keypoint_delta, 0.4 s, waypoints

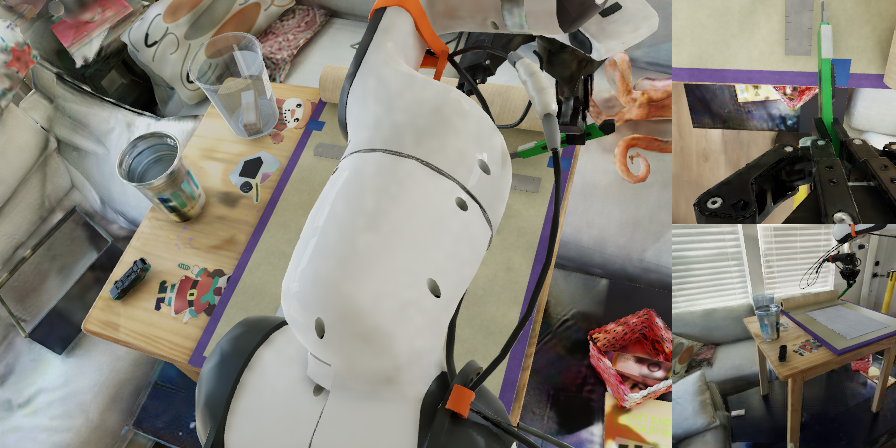R 157 622 497, 9 99 -12, 35 8 93, 7. Camera 724, -19 82 54, 97 22 0

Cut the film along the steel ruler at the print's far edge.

R500498500502501508497499495
